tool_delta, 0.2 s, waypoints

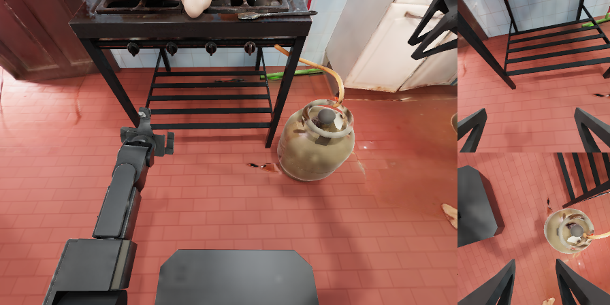R 361 230 373, -33 94 10, 30 0 96, 45. L -240 525 384, -8 55 83, 98 18 -2, 99. Base. Camera 360, 0 86 51, 100 0 0

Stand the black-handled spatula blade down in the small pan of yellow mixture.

R500500500500500500501 B509496506
